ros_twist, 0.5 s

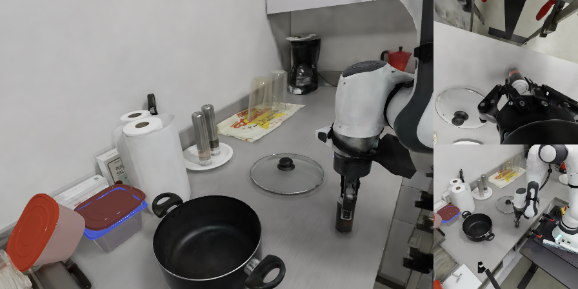R 356 59 68, -1 0 -100, -25 97 1, 41. Camera 258 596 529, 60 -66 -45, -78 -62 -13

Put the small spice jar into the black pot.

twist: {linear: {x: 0.079, y: 0.092, z: 0.130}, angular: {x: 0.01, y: -0.01, z: -0.04}}
gripper: {position: 0.001}
